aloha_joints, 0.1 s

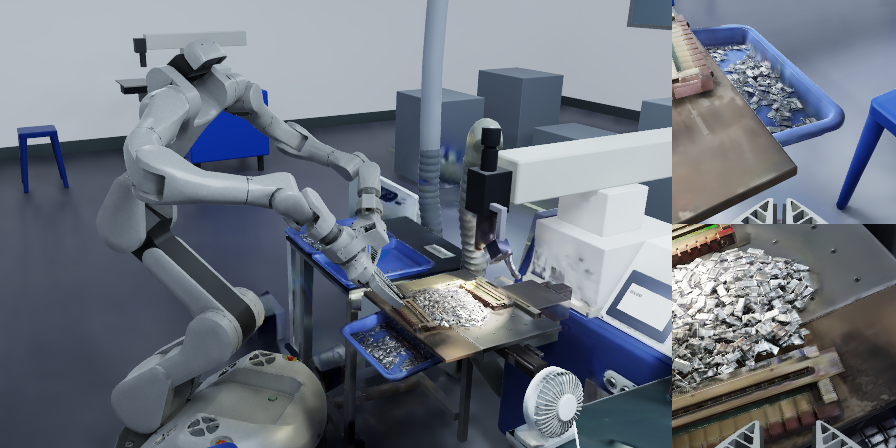R joints 9 -71 -75 -110 96 -35 -16, 611 -181 80, 56 36 -75, 39 -91 -14, 24. L joints 45 56 24 -107 -26 18 -49, 467 63 38, 23 -79 -57, -96 -27 -2, 3. Camera 955 -1619 811, -31 89 -34, 94 33 0
[0.787, 0.974, 0.413, -1.862, -0.453, 0.315, -0.863, 0.02, 0.164, -1.241, -1.312, -1.924, 1.682, -0.612, -0.283, 0.20]

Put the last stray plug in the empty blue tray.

[0.988, 1.062, 0.282, -1.933, -0.534, 0.291, -0.762, 0.00, 0.164, -1.241, -1.312, -1.924, 1.682, -0.612, -0.283, 0.21]
